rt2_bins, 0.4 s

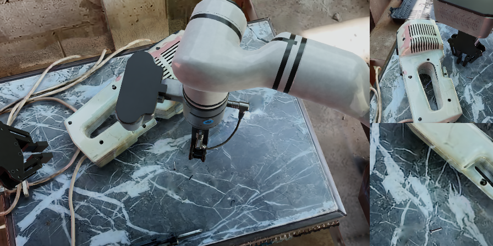R 381 -76 10, 0 0 -100, 91 -42 0, 13. L 387 148 129, 13 -66 -74, -98 -19 0, 13. Camera 119 21 790, 36 -10 -93, -26 -96 0

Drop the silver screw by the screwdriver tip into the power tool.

0 129 128 128 127 128 128 255 128 128 128 128 128 128 206
